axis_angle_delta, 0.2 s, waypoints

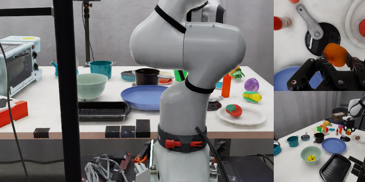R 503 -157 92, -3 -3 -100, -97 -25 4, 46. Camera -755 99 480, 95 1 -31, 1 -100 0

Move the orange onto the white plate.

position: -5.0 -6.4 1.8; rotation: 0.22 -0.23 -0.95 6.3; gripper: 0.7
